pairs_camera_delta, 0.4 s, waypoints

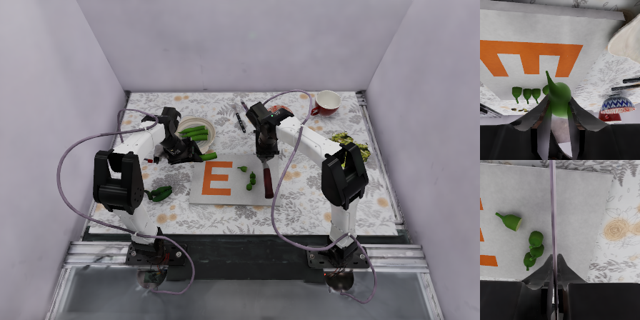R 87 -6 977, -4 26 97, 100 -1 4, 2. L -154 -7 993, 31 45 84, -10 -86 50, 16. Camera 934, -2 -53 -85

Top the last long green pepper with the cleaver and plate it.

R: position x=+94 y=-5 z=+7 rotation rx=+1.6 ry=+4.8 rz=+1.3 grip=-2 | L: position x=-38 y=-79 z=+56 rotation rx=+1.7 ry=-4.6 rz=-5.1 grip=-16
